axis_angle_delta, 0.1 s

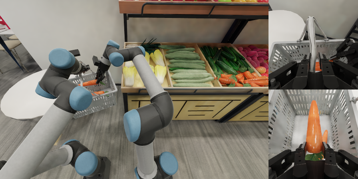R 480 240 316, -24 51 -83, 92 39 -3, 34. L 434 306 428, 67 24 -71, 37 -93 4, 17. Camera -102 -26 827, 69 -2 -72, -1 -100 2

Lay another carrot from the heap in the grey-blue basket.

right position: -1.5 -0.5 -4.6; rotation: -0.93 -0.12 0.35 7.3; gripper: 0.0
left position: 0.0 0.0 0.0; gripper: 0.0
